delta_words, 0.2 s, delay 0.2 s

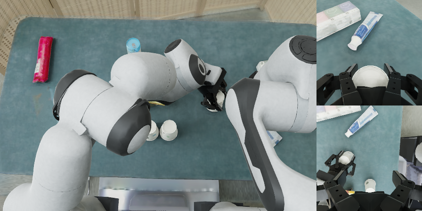R 269 773 266, -1 100 0, -5 0 -100, 85. L 255 1036 377, 62 71 -33, -48 1 -88, 50. Camera 1100, 1 94 33, 100 -1 0

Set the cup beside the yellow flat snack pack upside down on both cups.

L up 55 near 1 tipnear 1 close 1
